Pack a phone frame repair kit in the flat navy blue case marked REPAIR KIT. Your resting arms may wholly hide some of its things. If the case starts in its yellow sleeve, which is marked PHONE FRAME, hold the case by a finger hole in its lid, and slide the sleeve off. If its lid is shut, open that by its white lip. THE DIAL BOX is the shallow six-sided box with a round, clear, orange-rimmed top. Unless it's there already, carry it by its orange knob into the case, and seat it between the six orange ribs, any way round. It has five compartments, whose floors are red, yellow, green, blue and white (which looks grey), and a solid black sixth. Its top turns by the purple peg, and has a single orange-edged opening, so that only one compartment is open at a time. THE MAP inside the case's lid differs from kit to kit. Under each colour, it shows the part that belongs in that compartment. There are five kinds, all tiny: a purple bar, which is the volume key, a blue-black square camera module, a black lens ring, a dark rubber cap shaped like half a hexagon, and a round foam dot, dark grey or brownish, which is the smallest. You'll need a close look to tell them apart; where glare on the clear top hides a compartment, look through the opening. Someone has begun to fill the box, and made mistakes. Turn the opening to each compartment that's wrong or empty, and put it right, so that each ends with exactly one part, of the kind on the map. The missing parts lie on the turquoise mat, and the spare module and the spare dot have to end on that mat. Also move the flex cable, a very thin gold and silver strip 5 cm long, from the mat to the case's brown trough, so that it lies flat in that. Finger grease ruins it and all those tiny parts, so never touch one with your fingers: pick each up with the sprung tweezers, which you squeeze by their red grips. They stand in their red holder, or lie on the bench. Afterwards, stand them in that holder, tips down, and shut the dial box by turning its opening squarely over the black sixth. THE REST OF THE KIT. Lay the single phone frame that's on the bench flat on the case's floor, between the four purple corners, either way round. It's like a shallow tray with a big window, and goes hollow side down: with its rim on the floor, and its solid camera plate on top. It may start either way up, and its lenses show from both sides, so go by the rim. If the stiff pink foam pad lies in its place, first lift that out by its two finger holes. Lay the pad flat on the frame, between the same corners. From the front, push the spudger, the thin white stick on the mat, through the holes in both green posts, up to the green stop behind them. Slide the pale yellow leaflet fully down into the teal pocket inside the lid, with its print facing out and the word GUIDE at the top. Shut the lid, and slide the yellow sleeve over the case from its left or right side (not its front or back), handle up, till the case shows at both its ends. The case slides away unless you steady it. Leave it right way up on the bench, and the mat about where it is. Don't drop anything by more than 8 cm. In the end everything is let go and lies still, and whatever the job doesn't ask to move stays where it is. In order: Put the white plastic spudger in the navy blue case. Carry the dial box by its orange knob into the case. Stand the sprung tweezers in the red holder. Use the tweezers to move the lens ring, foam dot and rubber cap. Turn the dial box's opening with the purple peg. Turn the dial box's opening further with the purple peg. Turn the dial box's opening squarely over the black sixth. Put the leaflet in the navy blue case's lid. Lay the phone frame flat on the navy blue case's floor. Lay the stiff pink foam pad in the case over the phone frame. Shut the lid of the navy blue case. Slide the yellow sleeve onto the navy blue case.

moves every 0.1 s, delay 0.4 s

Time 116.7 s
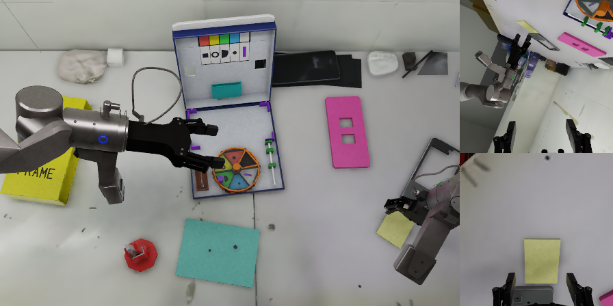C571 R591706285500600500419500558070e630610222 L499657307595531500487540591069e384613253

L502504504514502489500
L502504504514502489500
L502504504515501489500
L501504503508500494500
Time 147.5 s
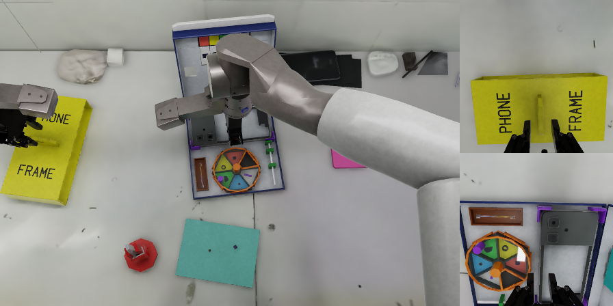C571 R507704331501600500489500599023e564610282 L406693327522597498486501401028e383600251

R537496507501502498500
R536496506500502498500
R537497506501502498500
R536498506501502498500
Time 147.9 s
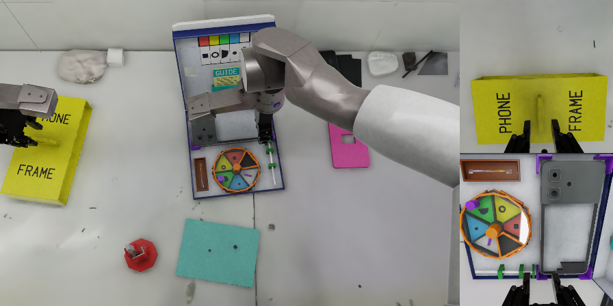C571 R522703333504600500491500600029e573607281 L406693327522597498486501401028e383600251

R537498507501502498500e515491495
R536498507500502498500e513491495
R537499507501502497500
R537500507501502497500
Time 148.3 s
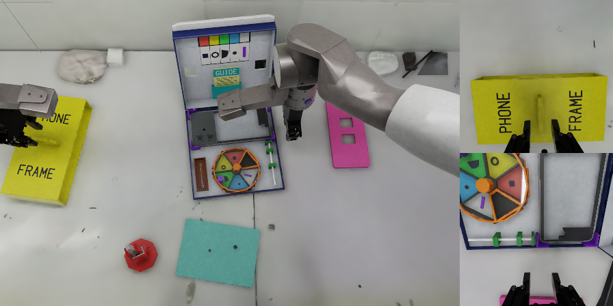C571 R536703334507600500493500600029e581605279 L406693327522597498486501401028e383600251

R533501506
R522499505
R519499504501502499500
R518499505
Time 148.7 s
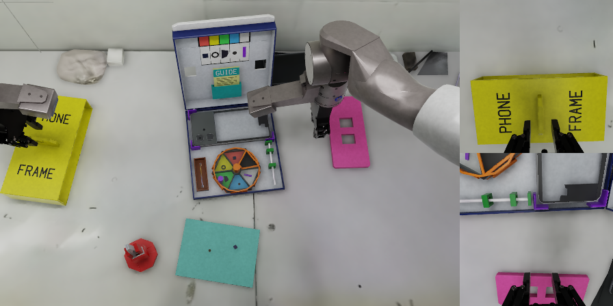C571 R551704336511599500495500600029e587603277 L406693327522597498486501401028e383600251

R517500505
R514500504501501499500
R511500503
R509499503
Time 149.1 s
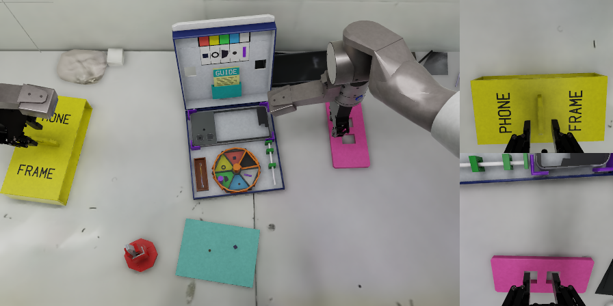C571 R559704336512599500496500600029e590603275 L406693327522597498486501401028e383600251

R509499504
R509499504500501499500
R508499503e499497500
R507500502
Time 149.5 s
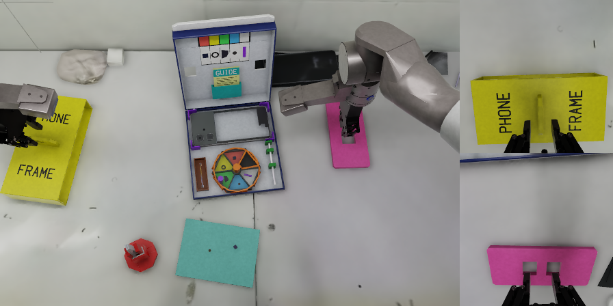C571 R565705337513599500496500600029e592603274 L406693327522597498486501401028e383600251

R503498503
R501497504
R500497503
R500497503
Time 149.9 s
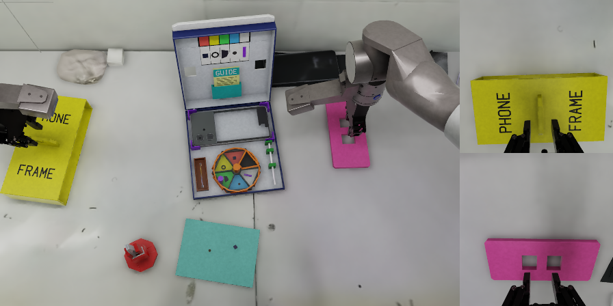C571 R569706337514599499497501600029e593603274 L406693327522597498486501401028e383600251

R500497503
R500497503
R500498502
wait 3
R499508500
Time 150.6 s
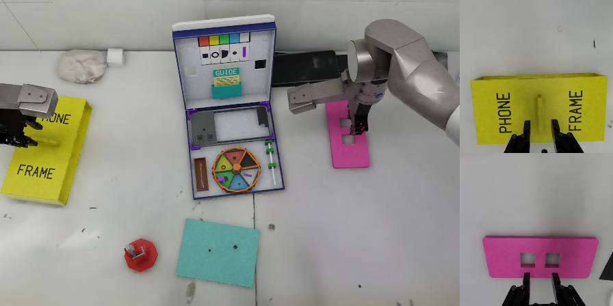C571 R570705338514599500497500600029e593603274 L406693327522597498486501401028e383600251

R499515500
R499517498
R499514498
R499511499
R499510498
R499509499
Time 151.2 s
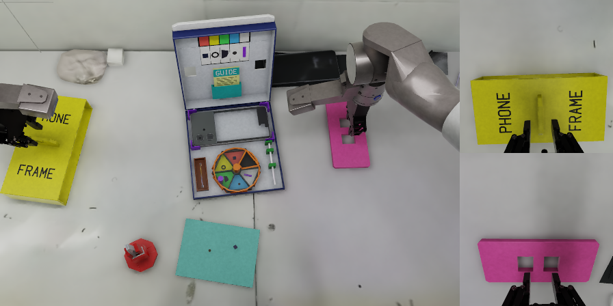C571 R570708339514599501497500600029e592605274 L406693327522597498486501401028e383600251

R499509499
R499507499
R499506498
R499505499500500500472
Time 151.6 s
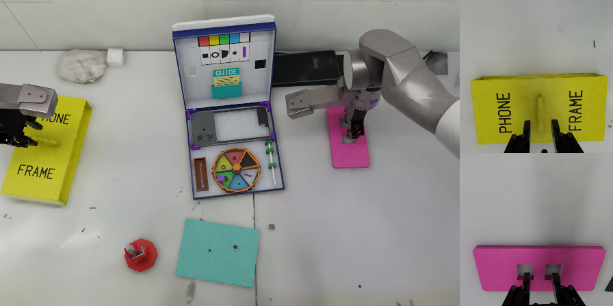C571 R570712338514599501497500600029e591607275 L406693327522597498486501401028e383600251

R498504499500500500472
R499503499500500500484
R499502499500500500486
R499502499500500500486
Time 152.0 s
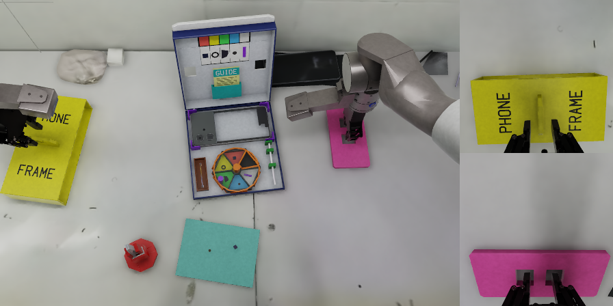C571 R570715338514599501497500600023e591608275 L406693327522597498486501401028e383600251

R499502499500500500486
R499502499
R499502499
R499502499
R499502499
R499502499
R499502499
R499502499
R499502499
R499502499
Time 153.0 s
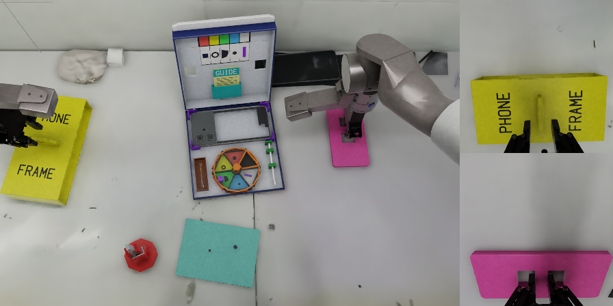C571 R570715339514599501498499600015e591609275 L406693327522597498486501401028e383600251

R499502499
R499502499
R499497499
R499491499
R500480499
R502471500
R491477497501492500490
R480487493501484500490
R474492489500481500490
R475492491500481499490
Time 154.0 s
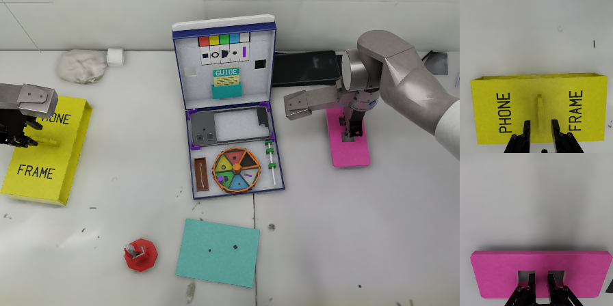C571 R569710338514599500497500600015e592606275 L406693327522597498486501401028e383600251

R474493493500481499490
R474494494500482500490
R475494495500482500490
R475495496500481499490
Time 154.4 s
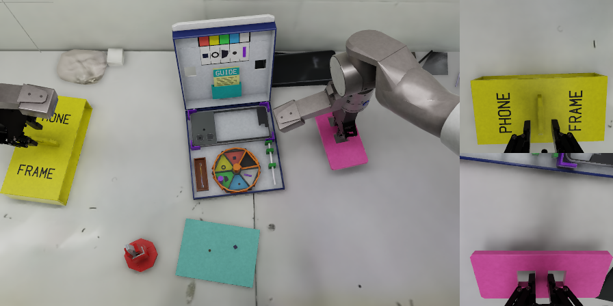C571 R561705335513599504476499597015e592601274 L406693327522597498486501401028e383600251

R474496497500481499490
R474496498500481500490e491500504
R474496499501481500490e491501504
R473498498500482500490
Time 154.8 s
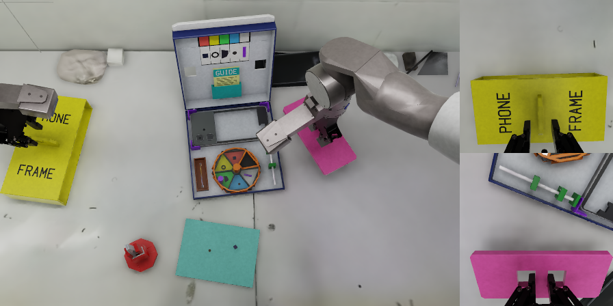C571 R550703332512599507451500587015e589598275 L406693327522597498486501401028e383600251

R473499499500482500490
R474499502500482499490
R474500504500482499490
R473501505500481500490
